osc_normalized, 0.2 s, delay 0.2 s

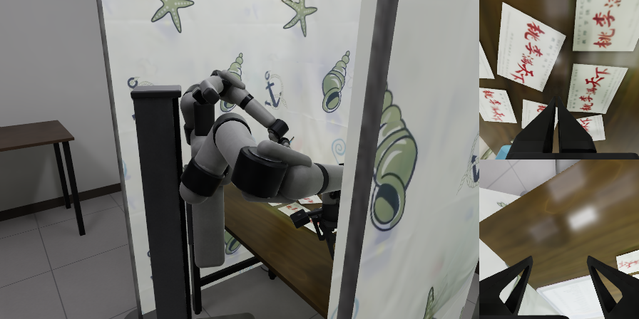R 342 -214 80, -2 -1 -100, 2 100 -1, 89. L 375 264 39, 7 -4 -100, -92 -39 -5, 3. Base. Camera -22 -947 616, 15 93 -34, 99 -16 0

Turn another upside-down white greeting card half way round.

[0.000, 0.000, 0.000, 0.000, 0.000, 0.000, -0.98, -0.008, 0.004, -0.019, 0.001, 0.005, 0.005, 0.96, 0.000, 0.000, 0.000]
